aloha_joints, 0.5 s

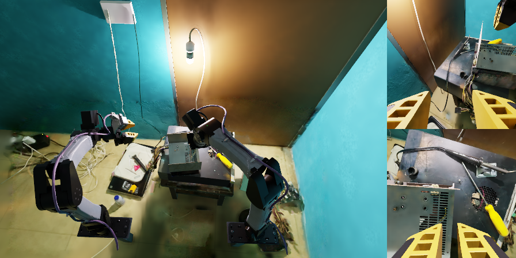R joints 40 104 93 -59 10 26, 335 -65 159, 36 9 -93, 21 -98 -1, 13. L joints 9 91 58 -19 65 52, 372 222 184, 42 -85 -33, -91 -42 -6, 45. Camera -128 -43 961, 56 0 -83, 3 -100 2
[0.165, 1.580, 1.014, -0.329, 1.131, 0.910, 0.48, 0.694, 1.811, 1.619, -1.035, 0.169, 0.454, 0.14]

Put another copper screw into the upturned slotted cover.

[0.165, 1.580, 1.014, -0.329, 1.131, 0.910, 0.49, 0.474, 1.829, 1.590, -1.125, -0.008, 0.125, 0.14]
